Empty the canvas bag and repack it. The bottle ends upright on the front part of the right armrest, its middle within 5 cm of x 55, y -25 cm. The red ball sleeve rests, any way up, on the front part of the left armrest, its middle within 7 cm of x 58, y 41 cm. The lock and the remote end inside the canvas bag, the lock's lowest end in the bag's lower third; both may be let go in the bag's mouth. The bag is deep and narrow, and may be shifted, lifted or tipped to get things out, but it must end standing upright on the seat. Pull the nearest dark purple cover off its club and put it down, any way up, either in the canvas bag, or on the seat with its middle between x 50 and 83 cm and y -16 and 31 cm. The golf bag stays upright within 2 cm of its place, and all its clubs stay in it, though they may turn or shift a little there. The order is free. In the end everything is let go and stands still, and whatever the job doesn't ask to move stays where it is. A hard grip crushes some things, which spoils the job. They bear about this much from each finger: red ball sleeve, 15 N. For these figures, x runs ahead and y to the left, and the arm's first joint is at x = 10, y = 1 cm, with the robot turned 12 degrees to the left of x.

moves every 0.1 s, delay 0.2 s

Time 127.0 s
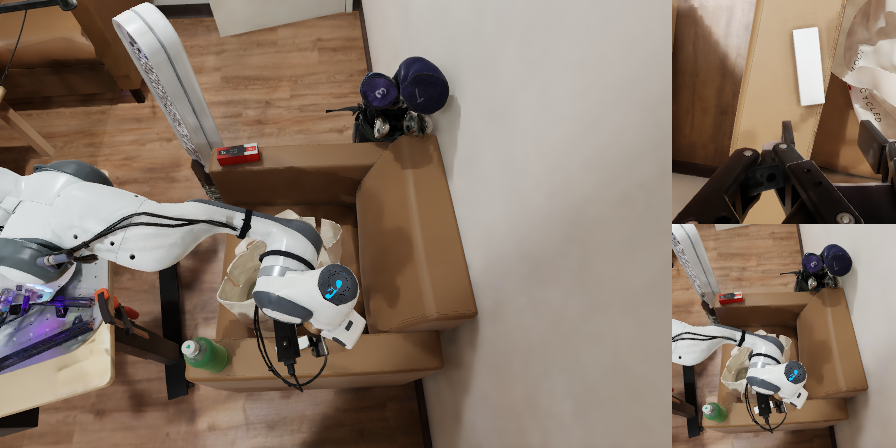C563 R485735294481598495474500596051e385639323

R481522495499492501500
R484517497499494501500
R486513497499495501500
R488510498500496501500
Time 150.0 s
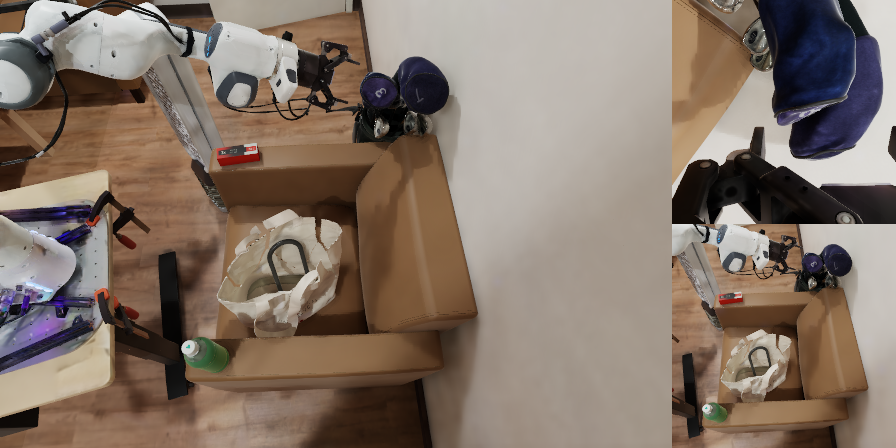C563 R513669435584550520528427562088e357618389

hold
hold
hold
hold
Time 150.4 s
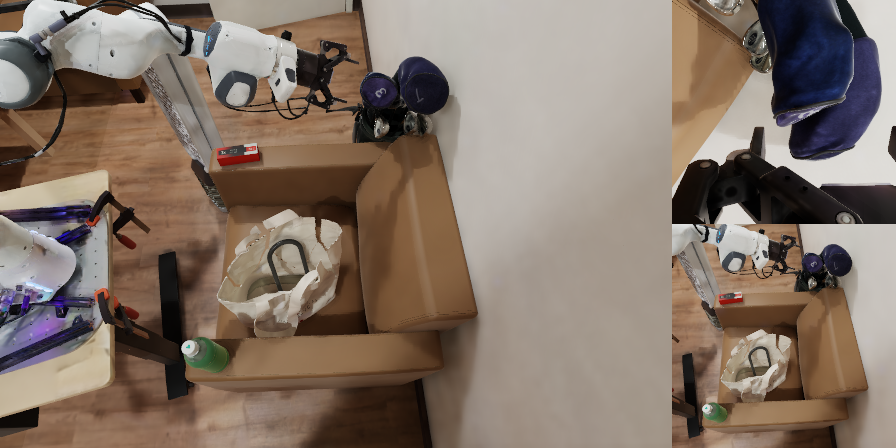C563 R512669435584550520528427562088e357618389

R511508505
R520516510
R528522513
R536525515
R540524514
R541522514
R533516513
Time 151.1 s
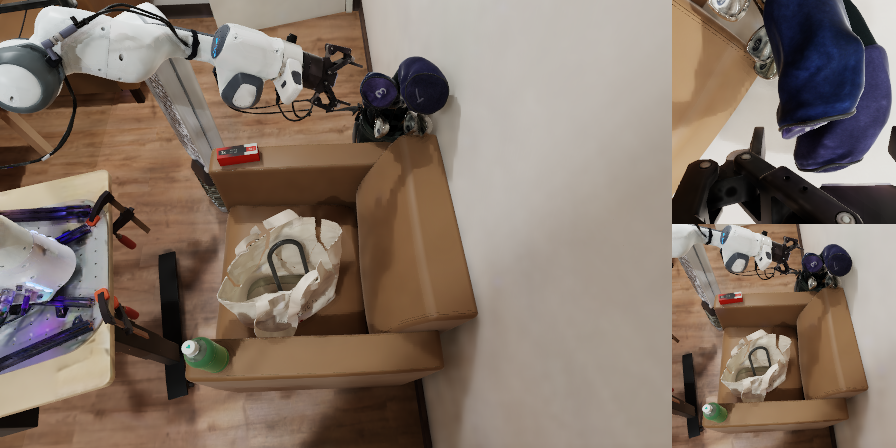C563 R515674437583552520530428563088e360623389

R530513513
R527512513
R525512513
R520510511
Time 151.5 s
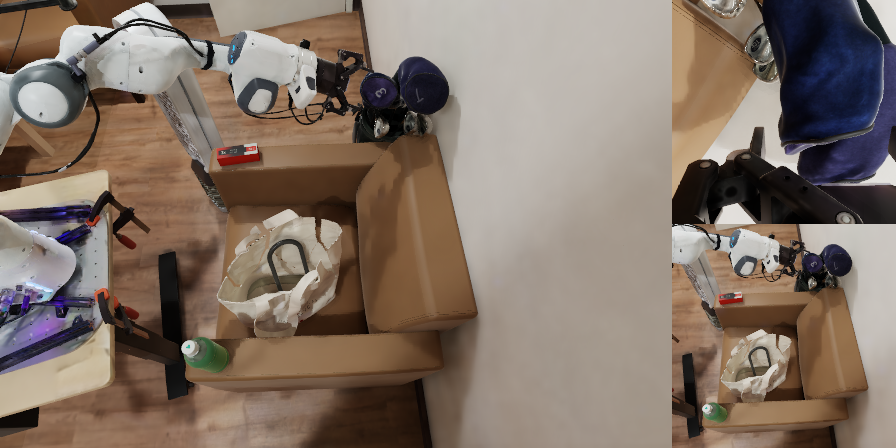C563 R522678438583551520530427562088e366632388

R518511510
R517511510
R516512510
R516512510
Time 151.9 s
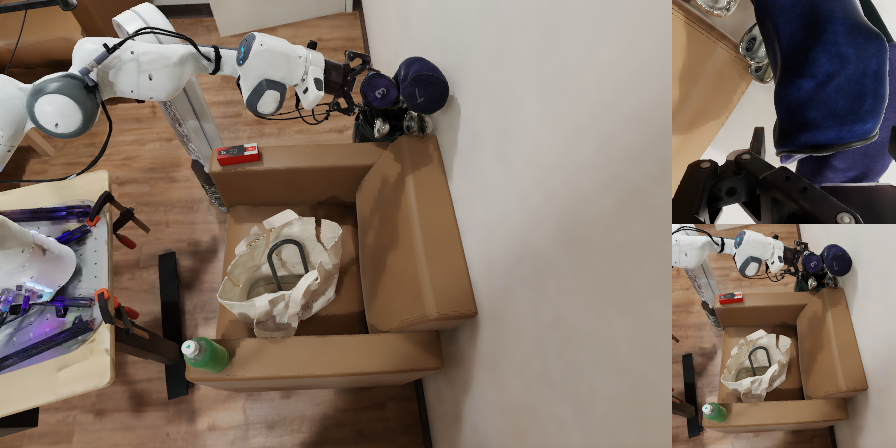C563 R526679439584551520529427562088e369639387

R516513510
R514513510
R510512509499499498460
R507511509499499498460
